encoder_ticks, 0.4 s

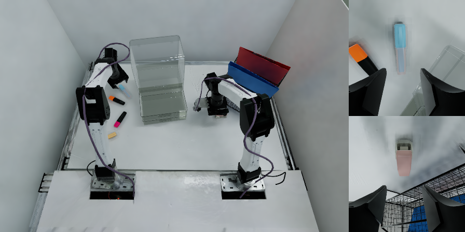R joints 16 113 85 -62 8 -77, 359 -240 80, 3 -14 -99, 99 12 2, 54. L joints 7 130 113 -47 -6 -37, 524 325 90, 42 13 -90, 61 -77 18, 51. Camera -166 17 965, 48 0 -88, 0 -100 0
2227,3339,3017,1346,2140,1169,54,2128,3530,3338,1512,1974,1627,51

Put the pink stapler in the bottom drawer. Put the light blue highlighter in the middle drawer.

2222,3368,2956,1434,2140,1170,54,2120,3555,3280,1578,1966,1610,52
